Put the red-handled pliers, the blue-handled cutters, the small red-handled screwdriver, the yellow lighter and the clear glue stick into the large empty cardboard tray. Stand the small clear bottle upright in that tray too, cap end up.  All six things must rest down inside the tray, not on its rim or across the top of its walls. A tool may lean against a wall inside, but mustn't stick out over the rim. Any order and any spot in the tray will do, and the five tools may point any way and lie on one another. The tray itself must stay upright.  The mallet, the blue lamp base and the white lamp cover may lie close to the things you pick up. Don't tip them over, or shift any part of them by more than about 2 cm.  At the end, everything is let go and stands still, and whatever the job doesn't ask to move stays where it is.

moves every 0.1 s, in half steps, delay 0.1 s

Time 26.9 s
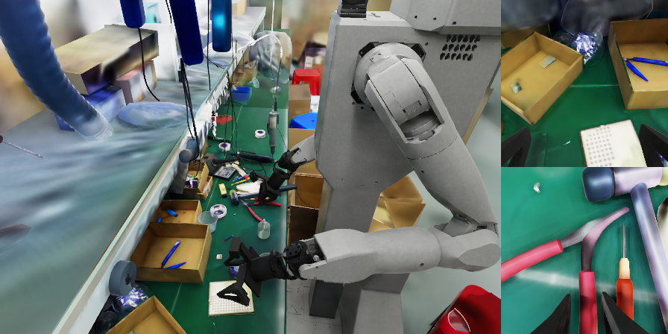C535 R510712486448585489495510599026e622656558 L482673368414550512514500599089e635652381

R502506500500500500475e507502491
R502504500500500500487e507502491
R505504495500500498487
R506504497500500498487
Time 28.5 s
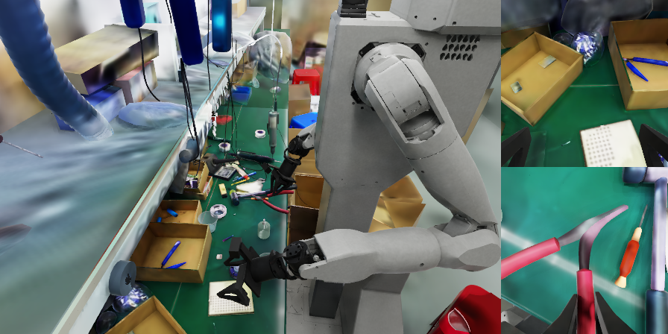C535 R523700485455586476467509594015e624646574 L482673368414550512514500599089e635652381

R496496501
R496496501
R496498501
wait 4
R471472478499502504490
R439446456499502508490
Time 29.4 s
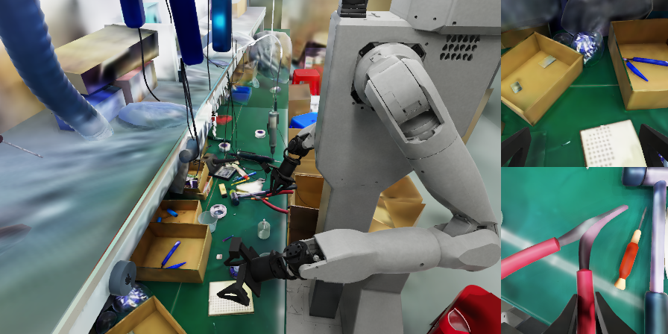C535 R522699486455586477467508594015e623647573 L482673368414550512514500599089e635652381

R427436442495502511490
R434444445493502511490e438538462
R443462455495500511490e438526476
R440470462497498510490
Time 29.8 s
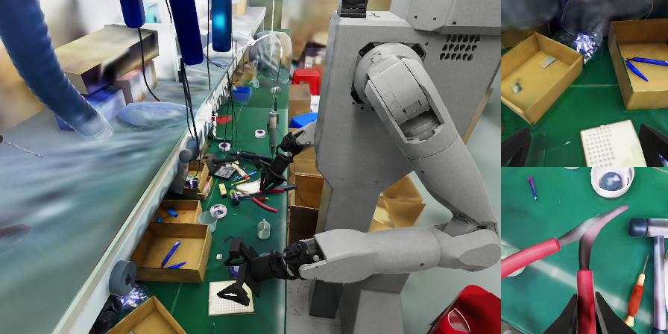C535 R511689476449583476467507594015e615655564 L482673368414550512514500599089e635652381

R435470467499502510490
R438480458497502510490
R435490455498500512490e436518473
R437498456497500510490e433512481
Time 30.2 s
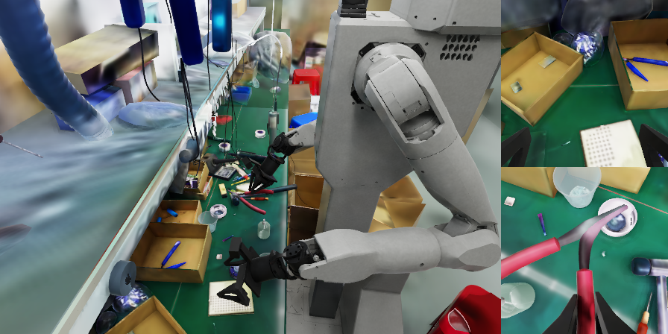C535 R499684469443579476467506594015e605660558 L482673368414550512514500599089e635652381

R431502465497500510490
R427502466498502512490
R432504463498500512490
R437504456497498508490
